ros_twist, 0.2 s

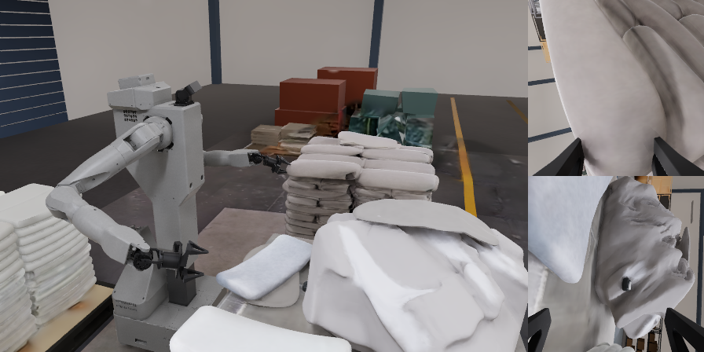R 454 -577 171, 82 52 -25, 23 10 97, 89. L 468 566 160, 85 39 -36, -33 -15 -93, 49. Head 14 56. Camera 1048 -1684 955, -29 89 -34, 95 31 0

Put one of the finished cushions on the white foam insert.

right_twist: {linear: {x: 0.000, y: 0.000, z: 0.000}, angular: {x: 0.00, y: 0.00, z: 0.00}}
right_gripper: {position: 0.090}
left_twist: {linear: {x: 0.000, y: 0.000, z: 0.000}, angular: {x: 0.00, y: 0.00, z: 0.00}}
left_gripper: {position: 0.007}
head: {pan: 0.00, tilt: 0.00}
